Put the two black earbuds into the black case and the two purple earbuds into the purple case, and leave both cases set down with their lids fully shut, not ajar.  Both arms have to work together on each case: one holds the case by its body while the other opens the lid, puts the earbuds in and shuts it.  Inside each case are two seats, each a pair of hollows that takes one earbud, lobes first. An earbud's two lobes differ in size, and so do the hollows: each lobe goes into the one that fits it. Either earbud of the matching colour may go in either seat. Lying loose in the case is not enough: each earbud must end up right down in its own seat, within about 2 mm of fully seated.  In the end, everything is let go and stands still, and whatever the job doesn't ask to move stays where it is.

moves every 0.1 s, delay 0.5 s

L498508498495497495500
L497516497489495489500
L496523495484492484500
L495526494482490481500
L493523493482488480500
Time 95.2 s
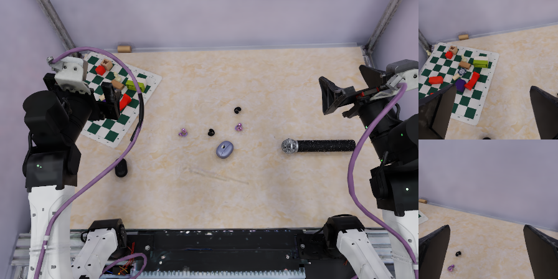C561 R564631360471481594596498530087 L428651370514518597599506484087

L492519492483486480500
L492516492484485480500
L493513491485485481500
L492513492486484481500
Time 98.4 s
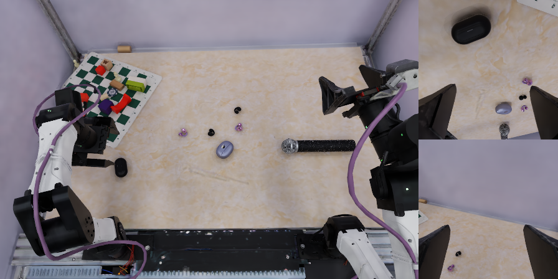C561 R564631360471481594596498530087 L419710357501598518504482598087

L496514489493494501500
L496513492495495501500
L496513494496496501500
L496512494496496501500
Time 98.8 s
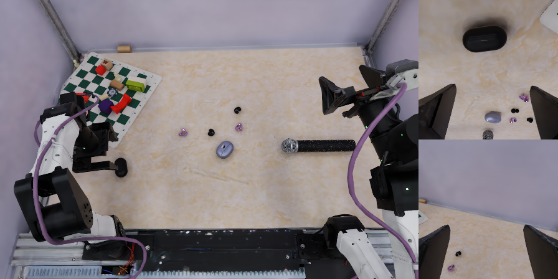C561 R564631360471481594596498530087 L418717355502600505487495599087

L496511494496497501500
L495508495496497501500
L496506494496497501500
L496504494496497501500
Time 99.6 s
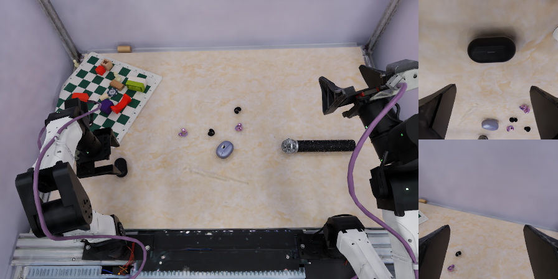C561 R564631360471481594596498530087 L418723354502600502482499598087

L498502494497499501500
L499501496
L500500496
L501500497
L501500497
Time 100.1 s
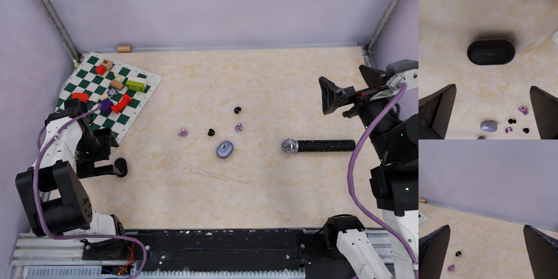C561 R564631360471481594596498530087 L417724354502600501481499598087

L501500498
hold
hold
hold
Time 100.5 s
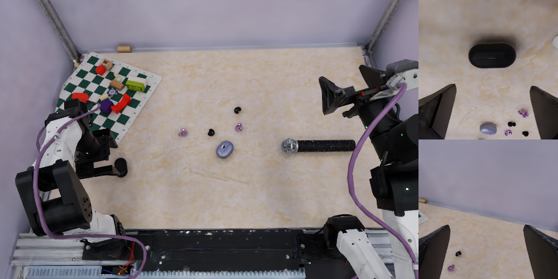C561 R564631360471481594596498530087 L416724353501600500480500598087

hold
L499507502500499500500
L497514504
L497520504
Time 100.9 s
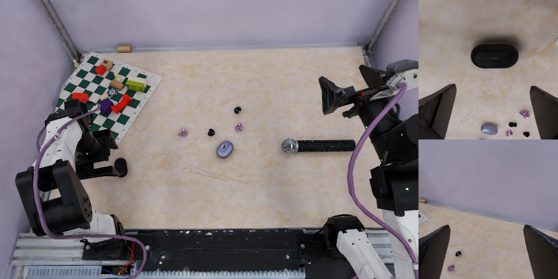C561 R564631360471481594596498530087 L417724352501600499480501598087

L496522506
L496521509504499501500
L496520511505499501500
L497517511505499501500
L497515511504499501500
L497512511504500501500
L497510510504500501500
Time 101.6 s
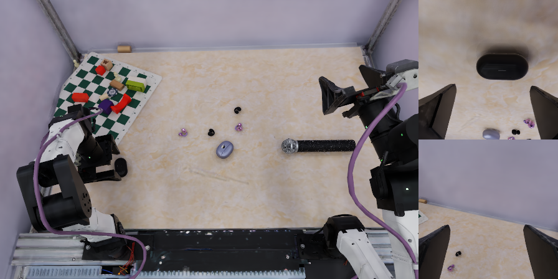C561 R564631360471481594596498530087 L417730351502600495479505598087

L498510509504500501500
L498509508504500501500
L498510508503500501500
L498508508
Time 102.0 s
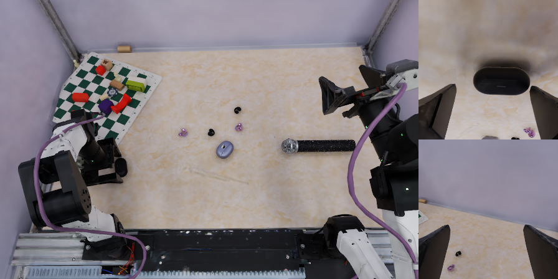C561 R564631360471481594596498530087 L417735351502600496479505598087

L498506508
L498503508503500501500
L498501507503500501500
L498501506
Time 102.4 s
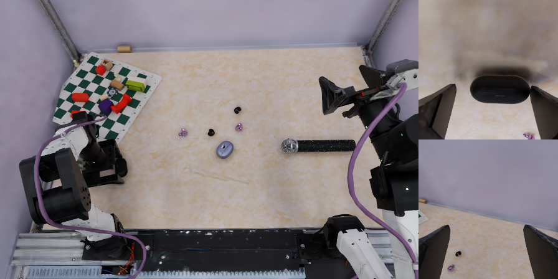C561 R564631360471481594596498530087 L417738351501600496479504598087

L499501506
L499501505
L499501504
L500501502
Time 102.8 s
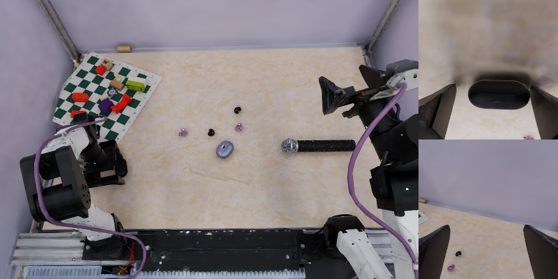C561 R564631360471481594596498530087 L416740351501600496479504598087

hold
hold
hold
hold
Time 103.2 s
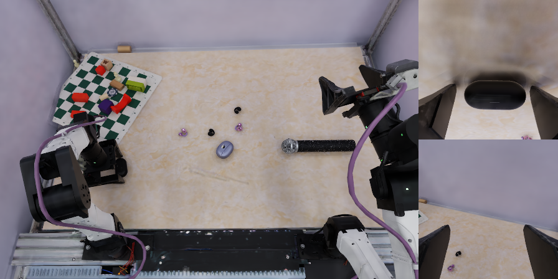C561 R564631360471481594596498530087 L416740352501600498479502598087

L501500499500500499460
L500500499500500499460
L501500500500500500460
L501499500500500500460
L500499500500500500460
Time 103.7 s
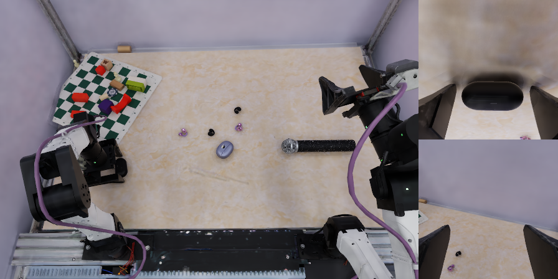C561 R564631360471481594596498530087 L416740353501600499478502598087

L500499500500500500460
R487509498496497500460 L500492500
R475517497491493499460 L500485500
R465525495487491499460 L500479501
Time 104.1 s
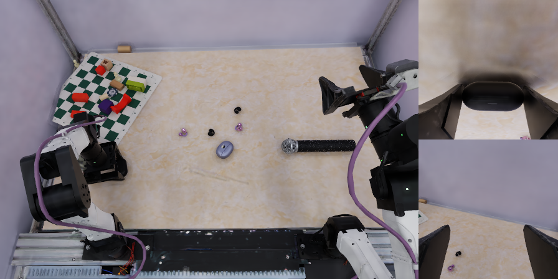C561 R564631360471481594596498530087 L416740353501600498478502598069

R465529496485492497460 L506473501501503497490
R468529496485494495460 L512467504502505495490
R471526496487495495472 L518466504503507493490
R472524496488496494493 L527470502502510489490
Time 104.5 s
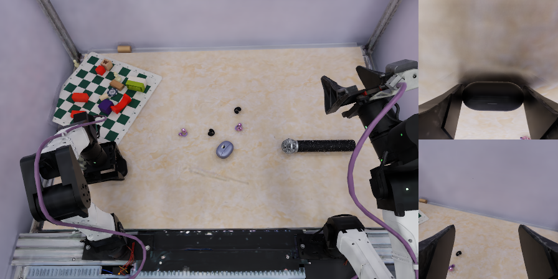C561 R562631360469482593595499532062 L416740353501600498478502598069

R471523495488495494500 L535474499501513486490
R470521495489495494500 L539476498501515484490
R469521495489494494500 L541477499501515483490
R469521494489494494500 L541477499501515482490
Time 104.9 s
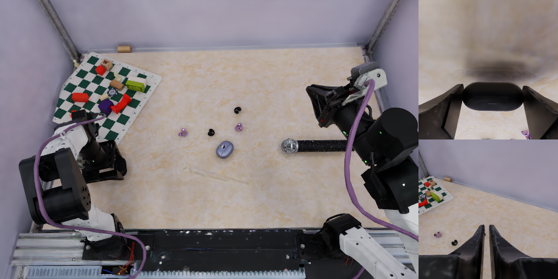C561 R548641358455497589589504545003 L417736352502600497479504598069

R468519494489493494500 L541478499501515482490
R467518493489493494500 L541479499501515481490
R466519493489492494500 L542480498500514481490
R466519492490492494500 L541479498499514481490
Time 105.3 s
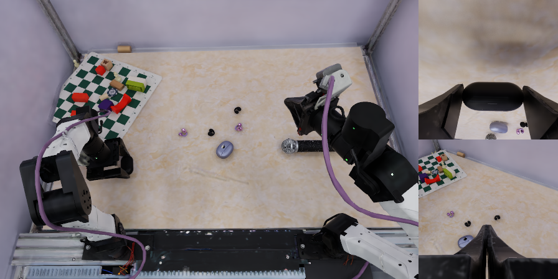C561 R537650357447513584585504553000 L425732351512599495488506599069

R466517491490492494500 L542478498499514481490
R464516491491491493500 L542478498499513481490
R463516491491491493500 L542478498499513480490
R463518491491490492500 L542477497498512480490
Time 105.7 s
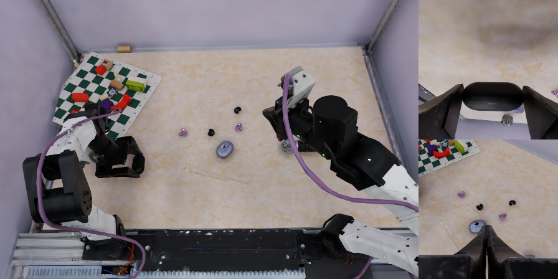C561 R525660356442530575580503560000 L435728350525597492501507600069

R463519490491490492500 L542476498498512480490
R463518490492489491500 L542476498498511480490
R462518489492489491500 L542475497498511480490
R461518488493488490500 L542475497497510479490
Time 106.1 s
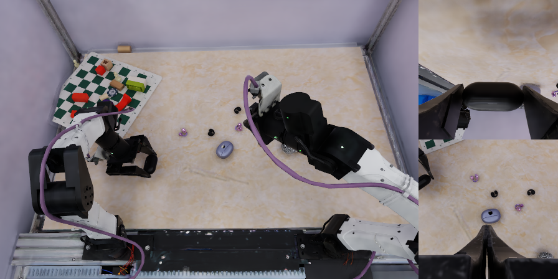C561 R514669354438544565574503568000 L446726349537592486515509599069

R462518488493487490500 L542475497497510479490
R462520488494487489500 L544474497496510478490
R464522489495487489500 L547472497496510478490
R470518490497488491500 L542473497496508479490
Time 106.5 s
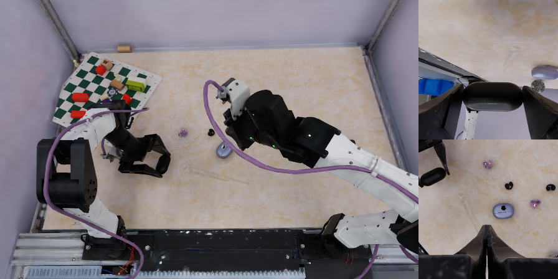C561 R502677352439557555568502574000 L457723348547586479526509596069

R478516492498490493500 L540473497496507480490
R484511494499493496500 L535473498495506481490
R486506496500494498500 L533474499496506482490
R487504496501494499500 L530475499496505483490
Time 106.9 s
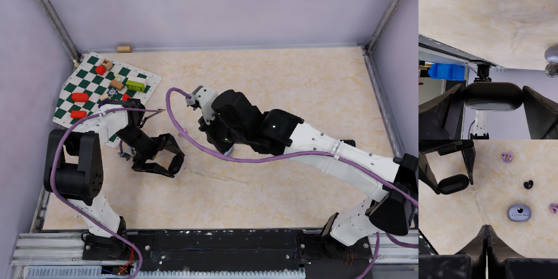C561 R490685351441568543560502580000 L468721347556577470537508592069

R488501496501495499500 L523477499497503486490
R489500497502496500500 L515479500498501489490
R489499498502496501500 L510481502498500491490
R489500499502496502500 L508482502499500492490
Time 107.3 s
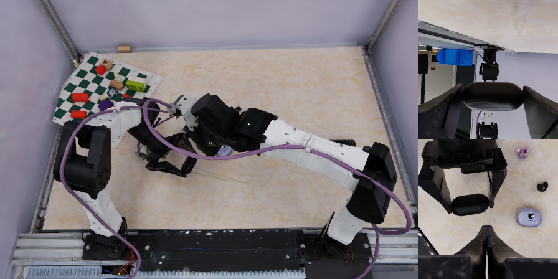C561 R484693350444575536555501584000 L478718346563569463545507589069

R489501500502497502500 L507483502499500492490
R488503500502497502500 L507483502499500492490
R489505500502497502500 L506486502499500493490
R490504500502497502500 L504490501499500495490
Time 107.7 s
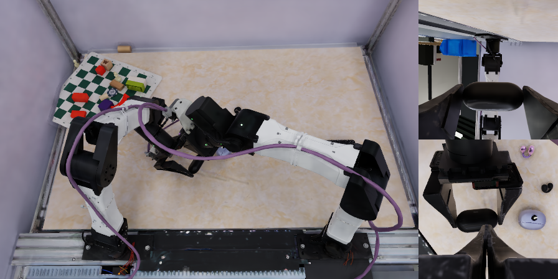C561 R482696350445576534553500585000 L483716345566563459549506587069

R492503499502497501500 L502495499
R494502498502497501500 L501498499
R495502497502497501500
R496501497502497501500
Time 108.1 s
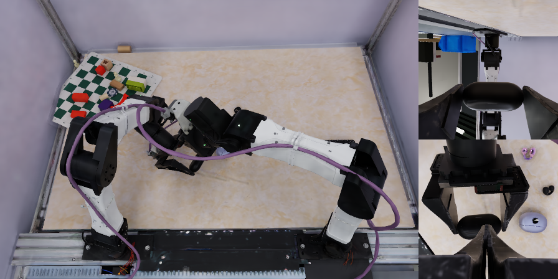C561 R481697350445576534553500585000 L484714345568561459549504587069

R496501496501497500500
R496499496
R496498497
R497498498
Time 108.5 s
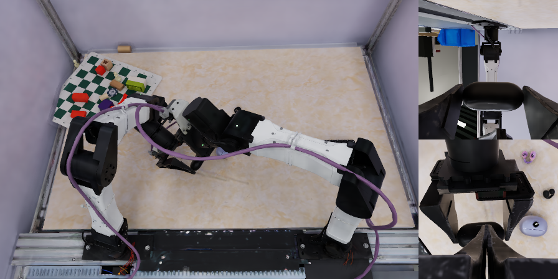C561 R480698351444575534553500585000 L485712345570558459549503587069

R498499500
R499499501
hold
R498503500499499501500
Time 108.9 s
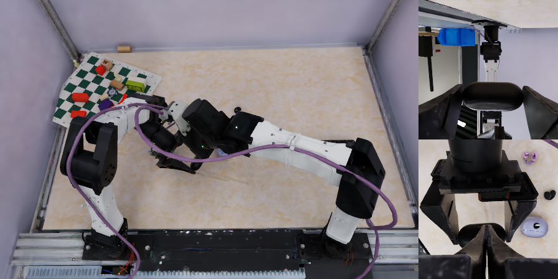C561 R479699350444575534551500586000 L485711345571557458549503587069

R497507499
R497510499498498501500
R498514498497497501500
R501517497497497500500
R504517497498498500500
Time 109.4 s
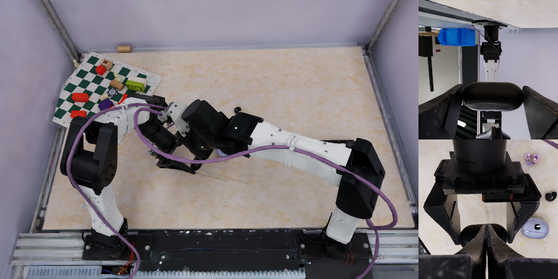C561 R479699350443575533550500586000 L485711345570557458549503587069

R508515497
R511511498
R512506498
R516504496
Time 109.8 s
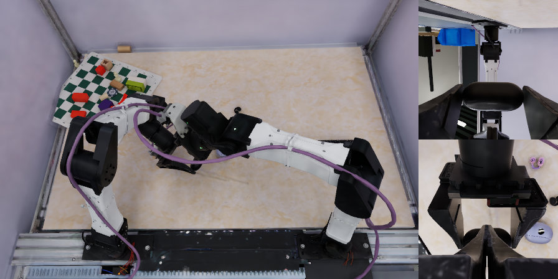C561 R477700349441574531548502588000 L485711345570557458549503587069

R517502496
R517502496498501498500
R516502497498501496500
R516502497498501496500
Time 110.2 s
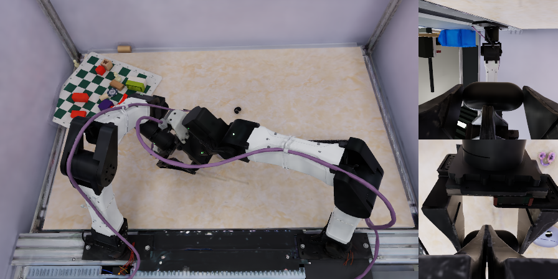C561 R477706348440575529546503589000 L485712345570558458549503587069

R516502497498501496500
R516502497498501496500
R517501497498501496500
R516500496498501496500
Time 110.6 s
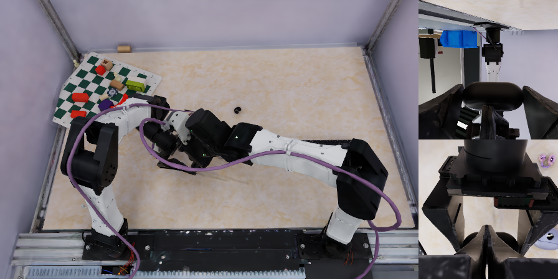C561 R478706347438573530546503589000 L485712345569559458550503586069

R514501495498500496500
R512502495498500496500
R511502495498500496500
R512501495498501496500
R512500495498501496500
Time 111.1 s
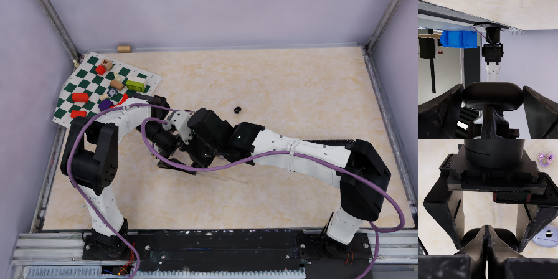C561 R479704347438573530546503589000 L485712345569559458550503586069

R513499494498501496500
R513498494498501496500
R513496495498501497500
R513491495
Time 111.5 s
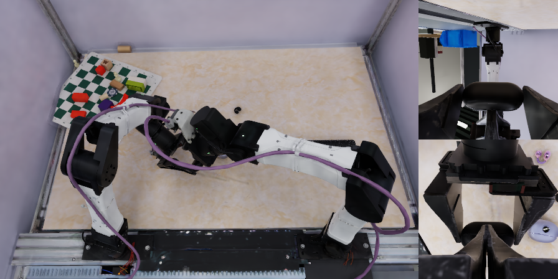C561 R481703347438573530546503589000 L485712345570558458550503587069

R512484496
R506483499 L501500498
R500482501502501503500 L501501498
R495484504502501504500 L501501498
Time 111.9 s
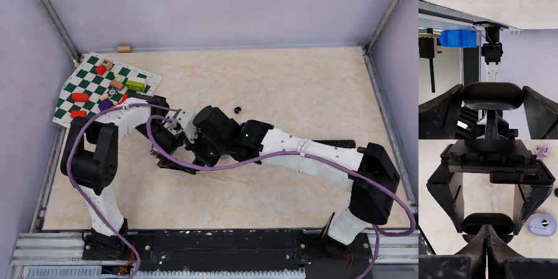C561 R483701345439574529546503589000 L485712345570558458550503587069

R493486506503501504500 L501501498
R492485506503501505500 L500501498
R491484507503501505500
R491485507503501505500
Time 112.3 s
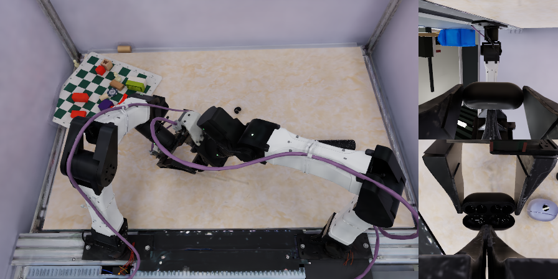C561 R488701343443578527547503588000 L485712346571558459549503587069

R493489505503501504500
R495495504502500503500
R497498502
R498499501
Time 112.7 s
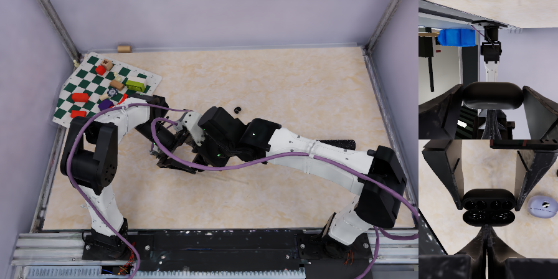C561 R489701343444578527547503588000 L485712346571558459549503587069

hold
hold
hold
R501502499
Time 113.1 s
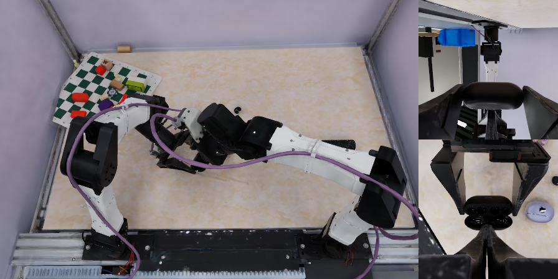C561 R487697344441576528547503588000 L485712346571558459549503587069

R502503499
R502504499
R502504499
R501503499
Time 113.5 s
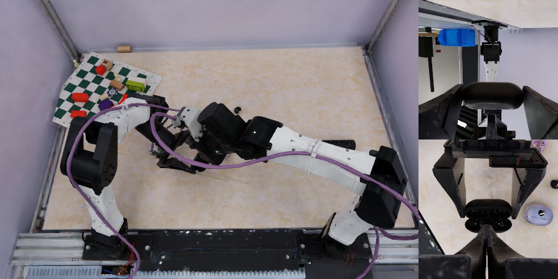C561 R486697344440575529547503588000 L485712346571558459549503587069

R501502500
hold
hold
hold
hold
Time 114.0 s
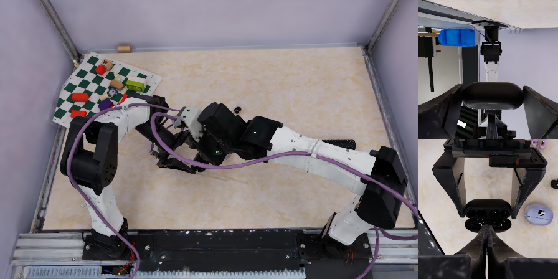C561 R487697344440575529547503588000 L485712345570558459549503587069

R508491502
R517482504500498500500
R524488514500495501537
R527495522500493502537
R525506528500490503530
R517521526500488503500
R507528526500487504500
R497526525501487505500
R488528529502488505500
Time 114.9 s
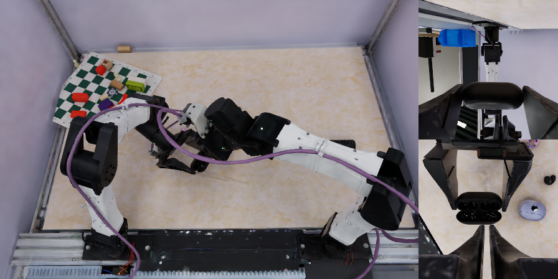C561 R491694347440574529546502589021 L485712345570558458549503587069

R484534531501489505500
R483537531501490504500
R485529522500492504500
R485527522501493504500
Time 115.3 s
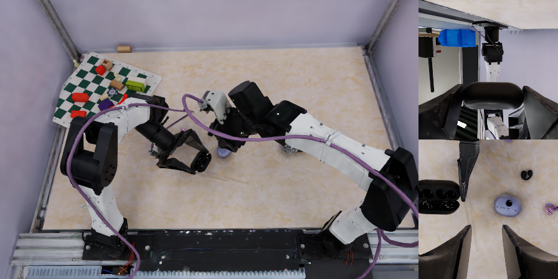C561 R501699358437573527543503590036 L485712345570558458549503587069

R484526524501493505500
R483531531501493505500
R486527524500494504500
R486522526501494505500
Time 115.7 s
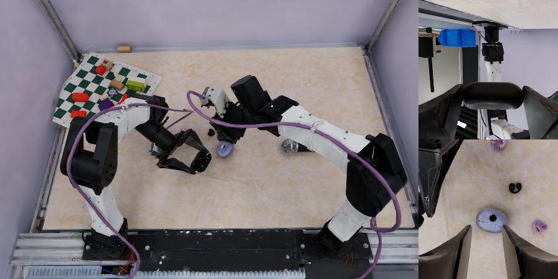C561 R499708369434571525537502593036 L485712345570558458549503587069

R484514524503494506500
R482513525504494506500
R483516521502495505500
R487514515501495504500
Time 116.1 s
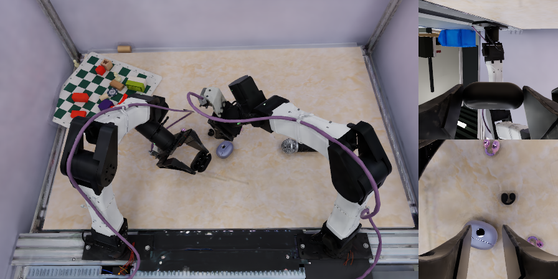C561 R497717375432570522532502595036 L485712345570558458549503587069

R488512511500496504500
R490510508500496504500
R490511505500497503500
R491512504500497503500
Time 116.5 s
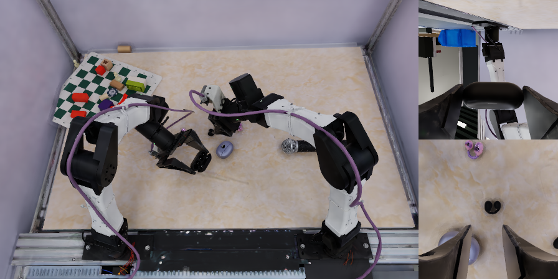C561 R496723382430568522531501595036 L485712345570558458549503587069

R492513503499497502500
R493516501498497502500
R494519500497498501500
R495517499497498501500
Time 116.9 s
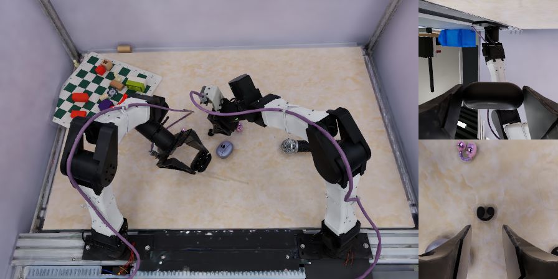C561 R495726385428566522529500596036 L485712345570558458549503587069

R495514498497498501500
R496513497497498501500
R497513496497498501500
R497513496496498501500
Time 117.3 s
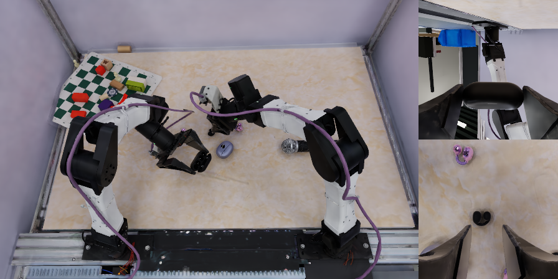C561 R494727387427565523528498596036 L485712345570558458549503587069

R497514495496498500500
R498512495496498500500
R498508496497499500500
R499502498
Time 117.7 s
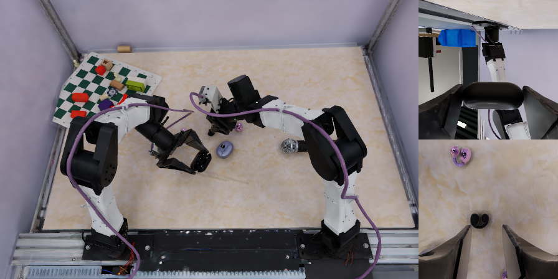C561 R493728388427564523528498596036 L485712345570558458549503587069

hold
hold
hold
hold
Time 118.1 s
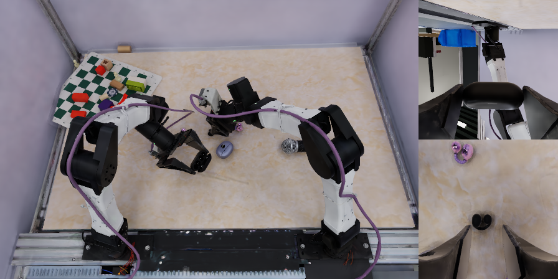C561 R493731387427565521527500596036 L485712345570558458549503587069

R499499498500503500500
R499498496500505500500
R498502497500505500500
R496503499501504500500
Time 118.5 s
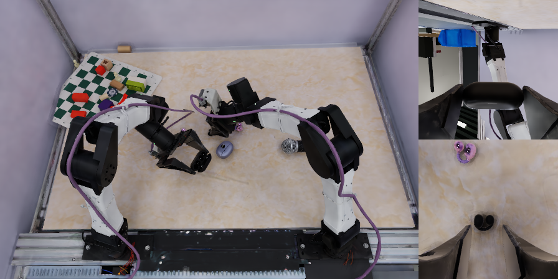C561 R493732386426565520527501596036 L485712345570558458549503587069

R493502502502503500500
R493505503502503500500
R494509502
R495512501
R496511500
R497510499
